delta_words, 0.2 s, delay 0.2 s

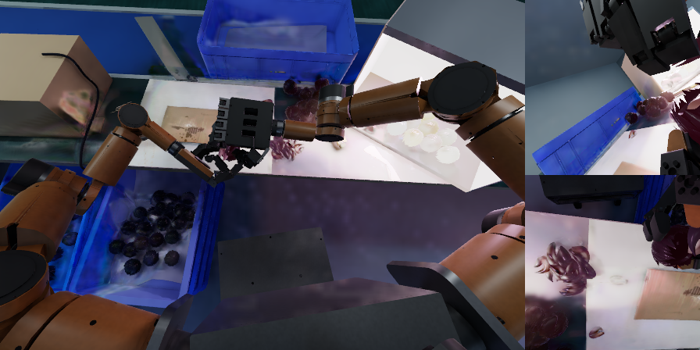R -99 590 335, -20 97 10, 74 22 -63, 23, tips -95 -80 142, -94 -110 143, -60 -115 141, -37 -90 42, -19 -109 36. L -102 656 361, 64 4 77, 76 -14 -63, 44, tips -94 72 151, -111 132 146, -79 141 146, -36 90 43, -18 109 35. Base. Head 20 45. Camera 742, 1 93 38, 100 -1 0

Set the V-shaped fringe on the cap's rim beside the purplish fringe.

R left 1 down 3 away 1 tipnear 1 cw 2 close 2t500500500i499499500m500500500r500500500l500500500 L tipaway 0 close 2t500500500i500500500m500500500r500500500l500500499 B500500500 E500499
